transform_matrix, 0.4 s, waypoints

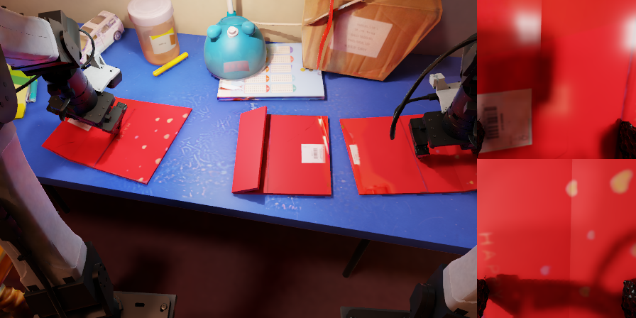R 326 -341 25, 16 -18 -97, 3 -98 19, 93. L 374 353 19, 25 13 -96, -23 -95 -19, 93. Camera -84 -1 558, 57 7 -82, 7 -100 -4
right matrix: 0.987 0.030 0.158 0.326 0.059 -0.982 -0.181 -0.341 0.150 0.188 -0.971 0.025; gripper: 0.093
left matrix: 0.940 -0.232 0.250 0.374 -0.270 -0.954 0.131 0.353 0.208 -0.190 -0.959 0.019; gripper: 0.093

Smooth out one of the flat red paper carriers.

right matrix: 0.988 0.028 0.154 0.332 0.025 -0.999 0.021 -0.342 0.155 -0.017 -0.988 0.005; gripper: 0.094
left matrix: 0.956 -0.250 0.153 0.365 -0.244 -0.968 -0.061 0.349 0.163 0.022 -0.986 -0.002; gripper: 0.094
